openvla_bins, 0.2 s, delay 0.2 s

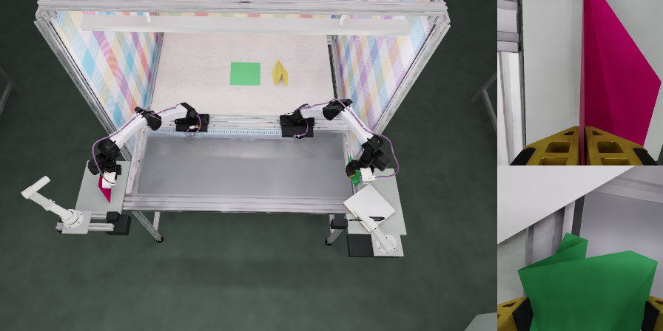R 557 51 1794, -13 63 76, -98 5 -21, 71. L -699 65 1767, -26 57 78, -96 -5 -28, 2. Camera 1700, 0 -45 -89

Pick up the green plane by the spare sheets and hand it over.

128 128 129 128 128 128 189 128 128 128 128 128 128 3
